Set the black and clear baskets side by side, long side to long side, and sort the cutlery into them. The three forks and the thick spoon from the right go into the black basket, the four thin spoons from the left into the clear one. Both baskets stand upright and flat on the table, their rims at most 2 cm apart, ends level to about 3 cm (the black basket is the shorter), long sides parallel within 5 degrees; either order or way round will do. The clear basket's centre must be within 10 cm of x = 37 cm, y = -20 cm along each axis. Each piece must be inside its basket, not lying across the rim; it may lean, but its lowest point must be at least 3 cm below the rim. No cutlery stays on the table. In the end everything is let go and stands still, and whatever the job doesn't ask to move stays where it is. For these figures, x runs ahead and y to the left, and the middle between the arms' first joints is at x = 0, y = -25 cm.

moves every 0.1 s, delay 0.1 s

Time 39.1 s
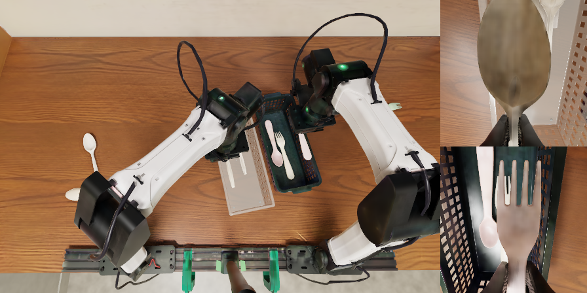C571 R554669321495600501598505520014 L508669300503600500598497519008

R488545497495501499490 L518524500
R496552493495502499490 L512529501
R501554490494503499490 L506533500
R503549488494503498490 L498545495497499504492
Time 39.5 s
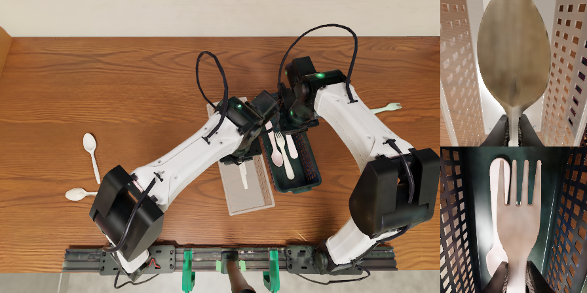C571 R550681323494600502597505522014 L515674301507600503598493520008

R502543489494502498490 L494552494497500505492
R502533489495502499490 L492544493496500505492
R503527490495502499490 L491539493496500505492
R503523490495502499490 L492537495498500503492
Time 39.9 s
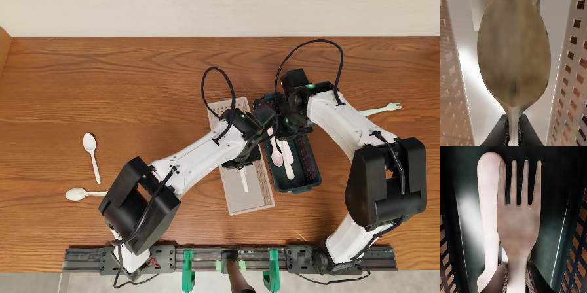C571 R550690323495600501597505522014 L516686301505600502598494520008

R503518491495502499517 L492533494498500503492
R503515489495502499517 L489529492497500505492
R503497490496502499513 L491519494498500504517
R503482490496502499500 L492513495498500503517
